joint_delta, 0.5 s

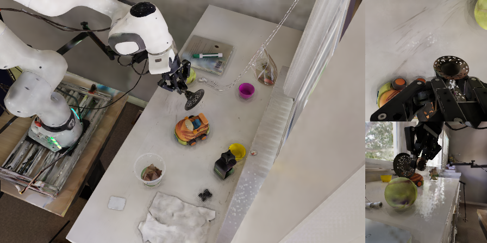R joints -2 -26 27 -150 10 144 49, 437 188 90, 31 4 -95, 47 86 19, 25. Camera 679 -485 1009, -18 50 -85, 94 33 0

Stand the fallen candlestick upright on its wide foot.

R459594485619580351626475
